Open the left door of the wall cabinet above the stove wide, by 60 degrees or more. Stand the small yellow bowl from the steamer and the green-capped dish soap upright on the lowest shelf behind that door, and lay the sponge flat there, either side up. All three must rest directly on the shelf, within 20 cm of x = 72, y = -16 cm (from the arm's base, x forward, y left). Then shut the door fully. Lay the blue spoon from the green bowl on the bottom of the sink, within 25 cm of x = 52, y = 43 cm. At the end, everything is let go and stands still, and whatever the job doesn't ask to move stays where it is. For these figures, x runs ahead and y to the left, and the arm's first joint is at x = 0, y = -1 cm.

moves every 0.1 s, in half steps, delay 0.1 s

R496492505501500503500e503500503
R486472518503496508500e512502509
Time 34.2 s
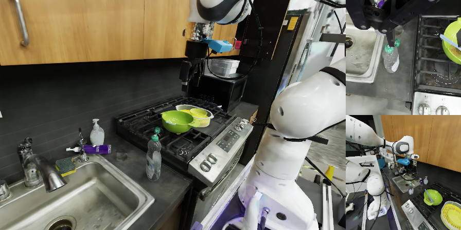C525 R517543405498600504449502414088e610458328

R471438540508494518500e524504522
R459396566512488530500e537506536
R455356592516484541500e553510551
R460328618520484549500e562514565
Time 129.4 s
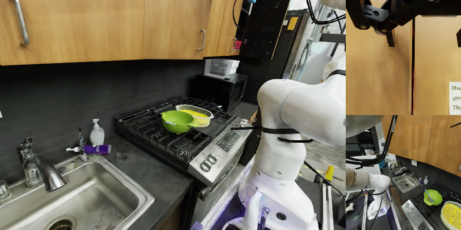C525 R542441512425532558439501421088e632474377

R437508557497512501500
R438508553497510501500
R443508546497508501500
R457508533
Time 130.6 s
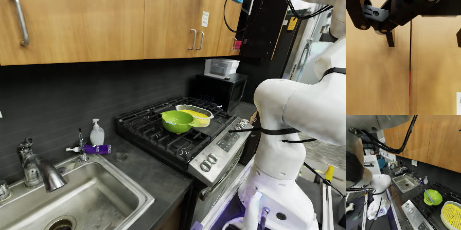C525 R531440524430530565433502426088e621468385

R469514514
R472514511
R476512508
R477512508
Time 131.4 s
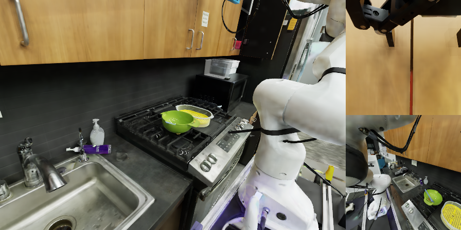C525 R528441526431531565431500427088e618468387

R487506501
R487506501
R487504501
R487504501
R487504501
R487504499
R487504501
R487504501
R487504501
R511508483498500499500
R534510464495502496500
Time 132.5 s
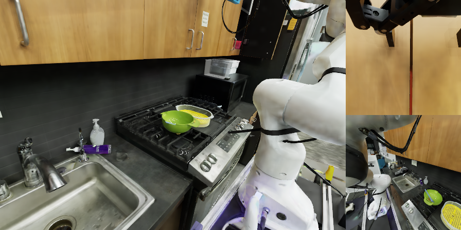C525 R528441526431531566431500428088e619468386

R552512450495502496500
R566526429486508486460
R572542415475514477460
R552542428478512479460
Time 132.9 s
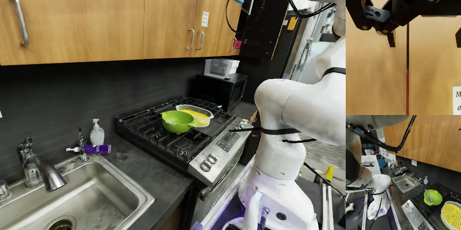C525 R534441522434535567429499430081e621467382

R542548433477516476460
R532558440475516475465
R532560442474516475474
R527550453480512479484
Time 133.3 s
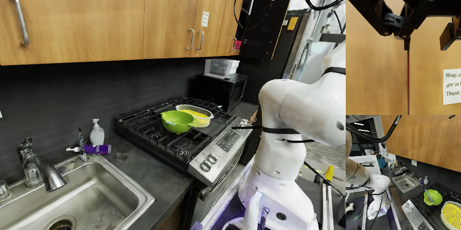C525 R539445514442547567424498435043e622464373

R528544457483510483493
R526544461483510483500
R524544460484508485500
R524540462484508485500
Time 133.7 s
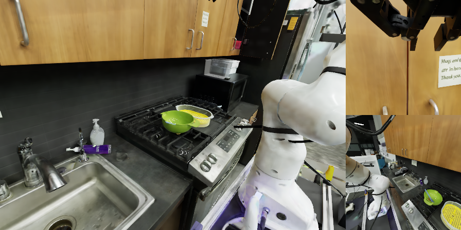C525 R541449510449555566421499439032e620461368

R521538463486506486500
R520536465485506488500
R520534465487506489500
R520534465487506489500
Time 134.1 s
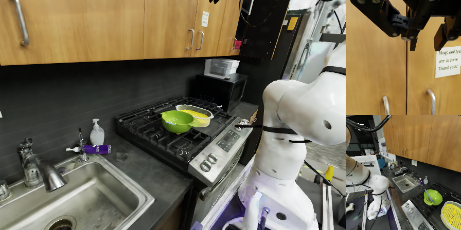C525 R543451508453559565419499442032e619460366

R517532468489504489500
R515528474491502490500
R511526477493502491500
R511524477495502491500
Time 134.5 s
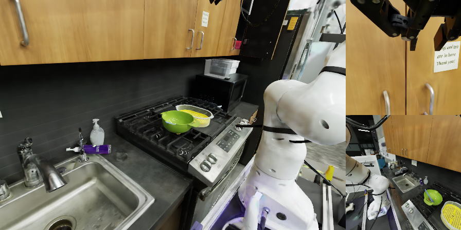C525 R544452507455562564418499443032e618460365

R511522477494500493500
R511522477494500493500
R512518481496500494500
R509512488
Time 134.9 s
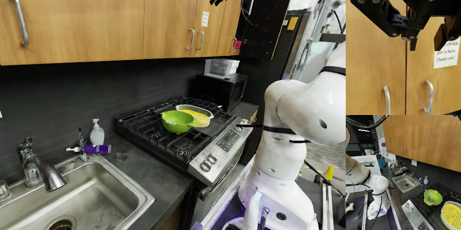C525 R544454505457564564417500444032e618459363

R505506493
hold
hold
hold
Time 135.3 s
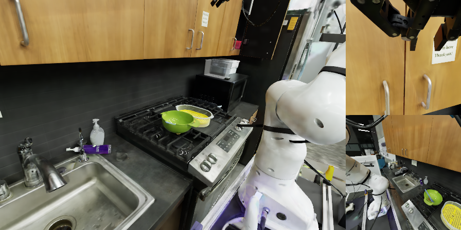C525 R545456504458565563417501445032e618459361

hold
R483508493496500500500e492496499
R444542478487504501500e467482491
R391602459470512501500e429466485
R348688444449526497500e381450481
R381664464459526495500e391456487
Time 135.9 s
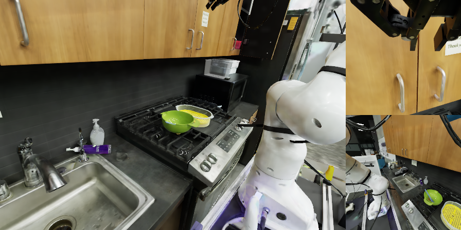C525 R536463498457570557417494445032e614457360

R384738463444538489500e358456500
R401818452430554487500e336464519
R435758464444546491500e372476518
R459824445432560486500e357488540
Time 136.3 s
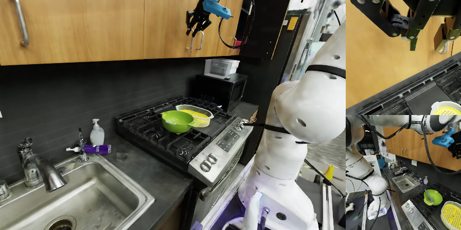C525 R516500488469587538409484462032e597452360

R485716468455546493500e403496533
R505778433442562490500e394506551
R530818398432574486500e391518569
R527748416449560488500e420516556
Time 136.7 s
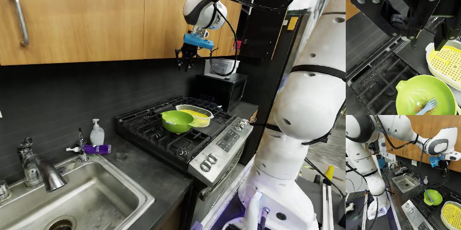C525 R513543477483598514402484491032e579451366

R541750400448562484500e421526570
R543708401455562484500e436528565
R538660414464554488500e453524553
R525594454480536492500e474516533
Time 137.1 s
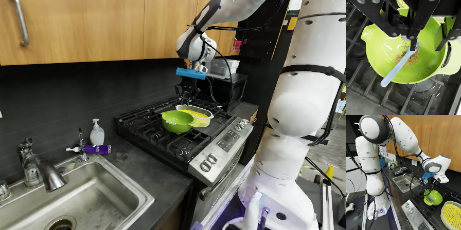C525 R520582459493599486403496523032e567454375

R508538490494522498500
R496502509502514501500
R492490514506510502500
R494488515506508502500
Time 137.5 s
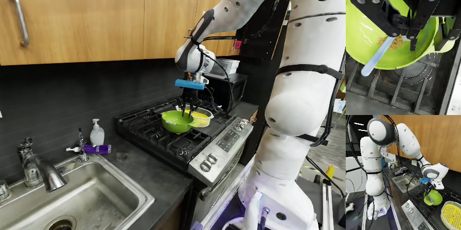C525 R523591453495598479405502532032e564456379

R494488515506508502500
R495490513506506502500
R496492509504504501500
R499496504
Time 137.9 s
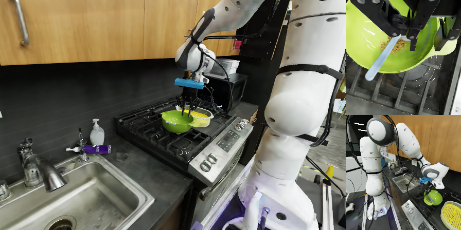C525 R522590455494598481406501535032e564456379

hold
hold
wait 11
R479512505500514500500
R457524511502526501500
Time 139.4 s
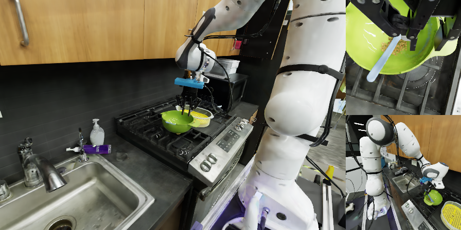C525 R522590455493598482407500536032e564456378

R439536513503538499500
R431546516501542496500
R429554517500544496500
R429558522500544496500
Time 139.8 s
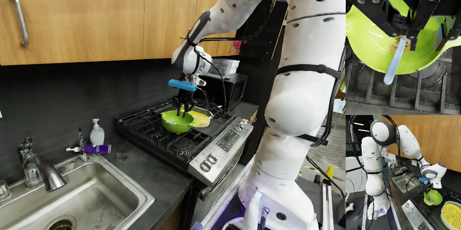C525 R515594456489598485415499552032e561457380

R440572521501542496500
R450584519501538496500
R467574513501526498500
R479560511499514497500
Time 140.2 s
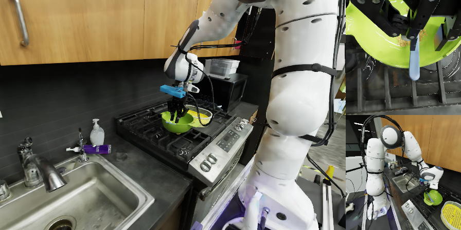C525 R507603457487598488427499568032e554461385

R485536511499508497500
R487520512
R485510511
R486506509
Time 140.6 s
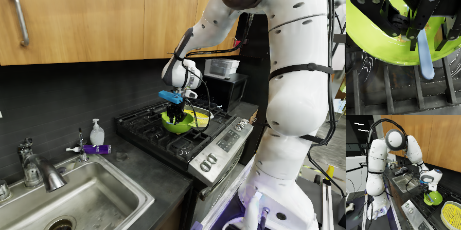C525 R506609457488598488430500572032e551464388

R486506507
R488506508
R488506508
R488506508
R488506508500500500468
R489506506500500500468
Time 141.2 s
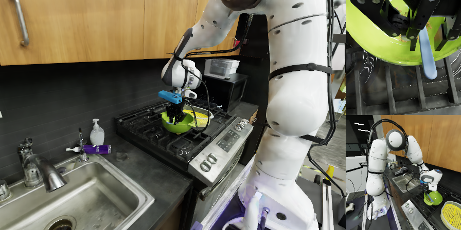C525 R506609458487598488431500572030e550464388

R492506503500500500470
R496504500500500500480
R500502500500500500485
R503502499499500497485
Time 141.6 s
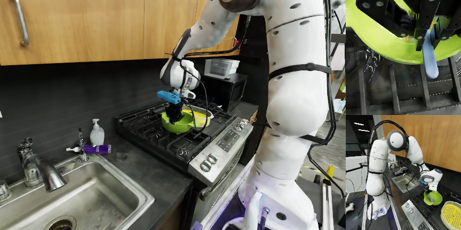C525 R504610459487598488431499572014e549465388

R503502497499498497485
R503502497
R503502497
R503502497
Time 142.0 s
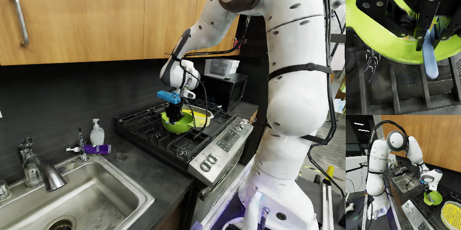C525 R504610459487599488431500572014e549465388

R505502498
R495456490
R488412480
R472376457
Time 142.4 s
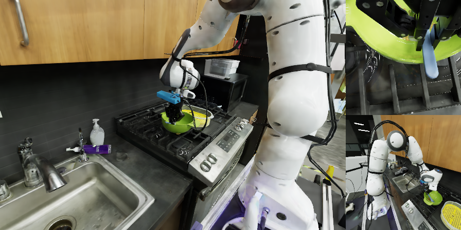C525 R504609458488599488430500572014e549465387

R461350435
R452350408
R453362389
R476404409
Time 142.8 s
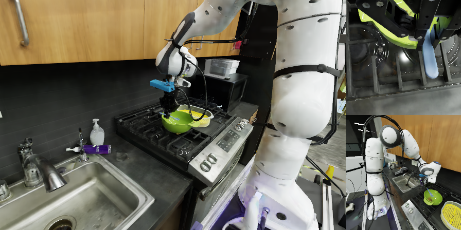C525 R495593452489599488430501571014e554459379

R499442437
R516470465
R523484481
R520486488
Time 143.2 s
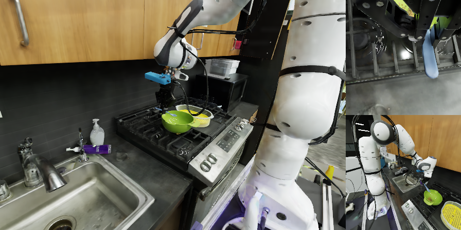C525 R491585443488599488430501571014e560455373

R516484491
R514484493
R511484494
R507488494
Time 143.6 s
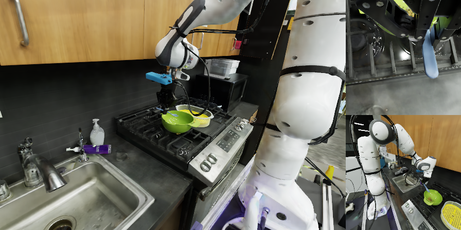C525 R493584443489599488430501572014e561454372

R502494494
R499500497
R498504499
R497506501
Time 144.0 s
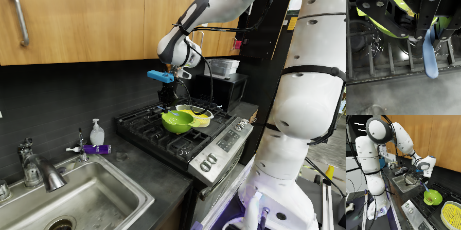C525 R494582442488599488430500572014e563453371

R497504503
R498504506
R498504506
R498504506
R498504506
R496504505
R496502505
R496502505
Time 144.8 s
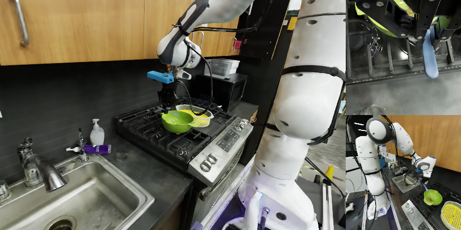C525 R494583442488599487430501572014e563453371

R496500505
R497500503
hold
hold
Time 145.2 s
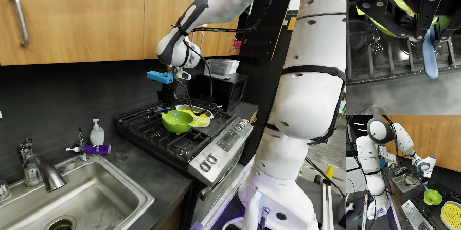C525 R494583442488599488430501572014e563454371

hold
R487504480504486500490
R471508459506472496490
R460514439509458495490
R453520428511448494490
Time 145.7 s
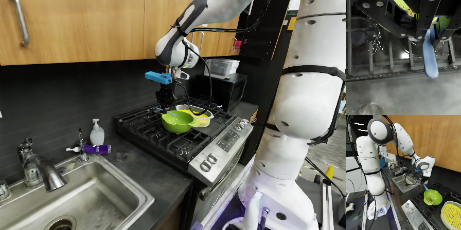C525 R491583440491599488426501567014e562454371

R452528425513446494490
R452534425512446496490
R464530443511458500490
R463534447511460500490
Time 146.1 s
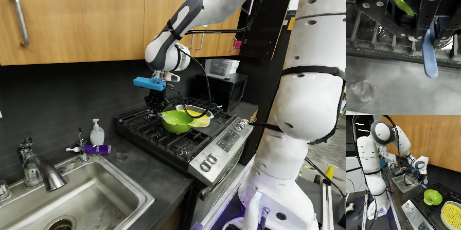C525 R483586428498600491412502547014e559454369

R463538447513458501490
R465534452510462502490
R459540445510460502490
R456544444510458502490
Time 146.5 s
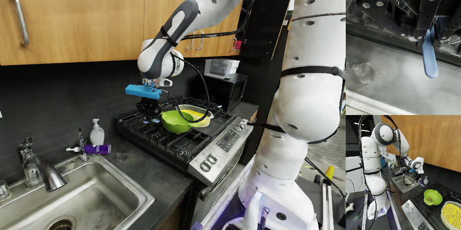C525 R477591421500600495405502531014e555455368

R460542450510462502490
R456548448510460502490
R452552447512458503490
R454552452510460502490
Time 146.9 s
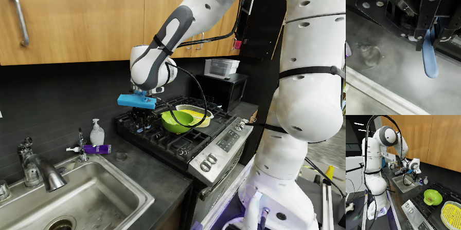C525 R471597413502600500401502514014e549457368

R451556450509460504490
R447560453509460504490
R446558457511460504490
R443564458511460504490
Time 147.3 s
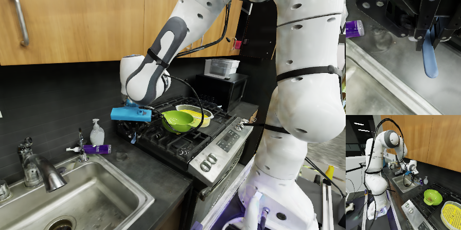C525 R464605405501600505400501496014e542460368

R441568458511460504490
R443568460509460504490
R442572462509460506490
R441576464509460506490
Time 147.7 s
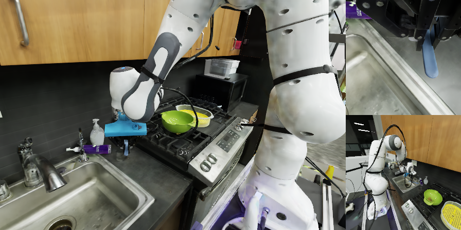C525 R457614397499600510402501478014e534466367

R442578466510460506490
R443580469510460506490
R445582472510458506490
R446584474510458506490
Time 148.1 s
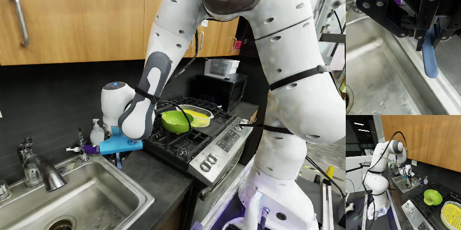C525 R450625391495599512408500462014e524473366

R458560486509468506490
R460562486509468506490
R458566486510466506490
R453574482512462509490
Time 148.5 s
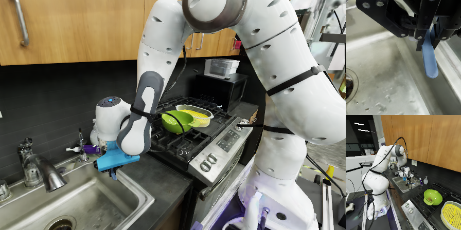C525 R444636387492599514414500449014e516482364

R462560487508468507490
R463566485508468507490
R460570486510466508490
R456578485512462509490
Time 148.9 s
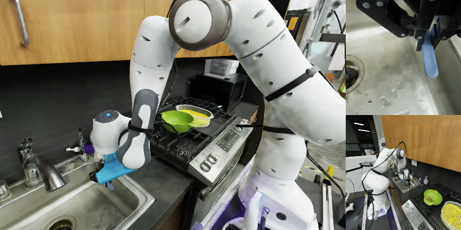C525 R440646383487598515422500438014e510491362

R464564488510468508490
R463570485508472507490
R462574487506476507490
R458580486506476507490
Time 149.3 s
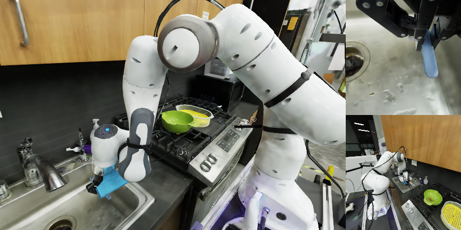C525 R436656380484597516429500429014e505501358

R465564491506480507490
R467570491506484507490
R469576492507486505490
R468586489505488504490
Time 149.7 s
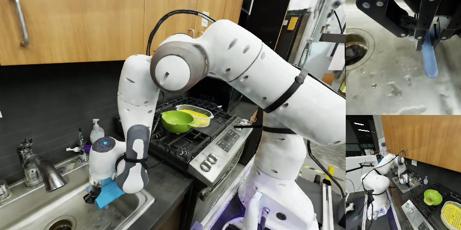C525 R433667378482597516434500425014e501512357

R471568493504492506490
R477552498504494506490
R481536499502496505490
R482520502502496505490
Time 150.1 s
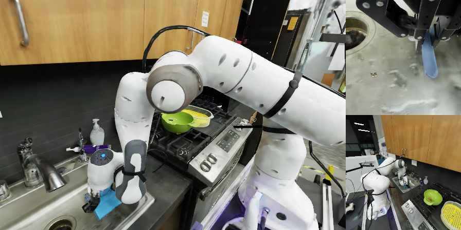C525 R431678376482597516436501423014e499521356

R484510502502496505490
R488504502502498505490
R490504503
R495504502
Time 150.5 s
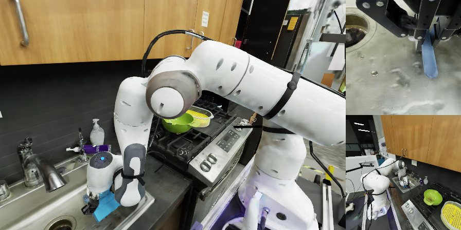C525 R430680376481597516436500423014e499524356

R495504502
R495502502503498503525
R495502502503498503525
R497502503503498503525
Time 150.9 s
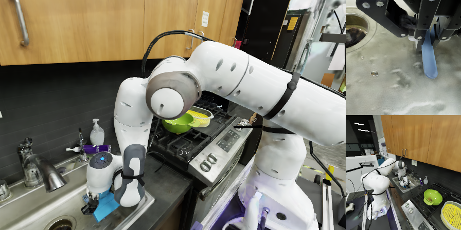C525 R430680376481597516436500423018e499525356

R497500503503498503517
R496498500503496503508
R496498499
hold
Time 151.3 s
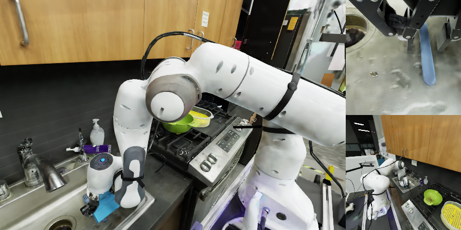C525 R429680377480596517436500423039e499526355

hold
hold
R503498503
hold
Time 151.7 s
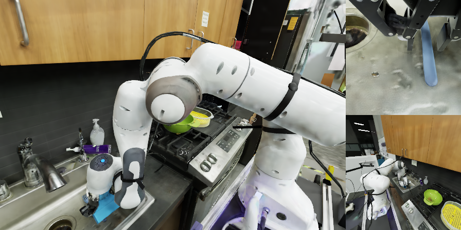C525 R429680377479596518437501422039e499526354

hold
R505452498
R506404496
R510360495
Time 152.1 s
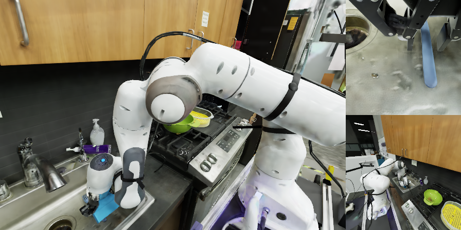C525 R428679377479596517437500422039e499524354

R515328495
R524360494
R535360492498502493500
R543358489499502491500
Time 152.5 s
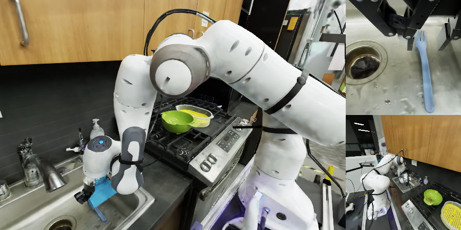C525 R425660377475595517437497422039e502509354

R542346486500500489500
R540330486500500489500
R538368485500500489500
R539412489499500491500
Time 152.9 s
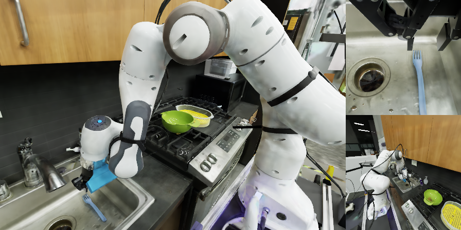C525 R426641377476595517437498422039e508493354

R538456491499500491500
R534486496499500491500
R527496498499500491500
R520494497500500494500
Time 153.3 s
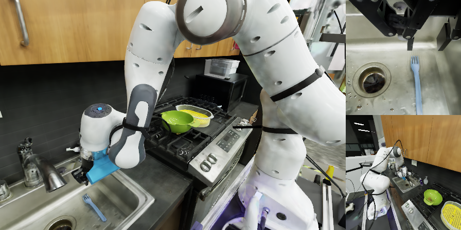C525 R429634376477596517437499423039e512485354

R512488498
R506486500
R504488501
R502494501
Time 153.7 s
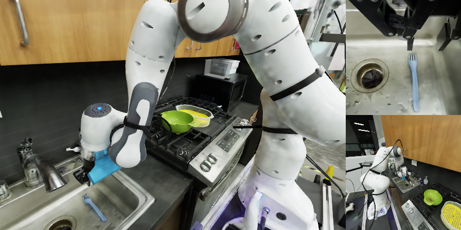C525 R430633375479596517437500422039e513484355

hold
hold
R499504497
R498504499
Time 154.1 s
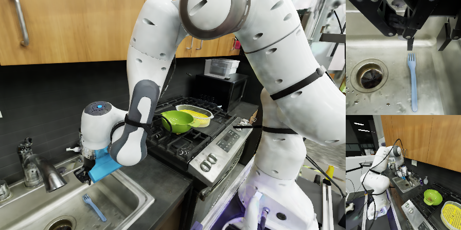C525 R431632376479596517437500422039e514483355

R496504499
R496504499
R496504499
R496504500
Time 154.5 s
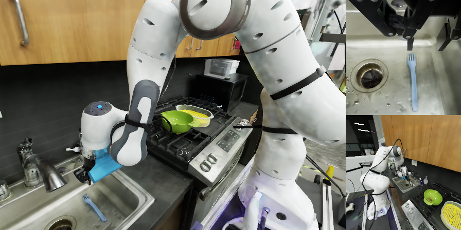C525 R431632375479596517437500422039e514483355

R496504500
R496504500
R496504500
R496502500
R496502500
R496502500
R496502500
R496502500
R496500500
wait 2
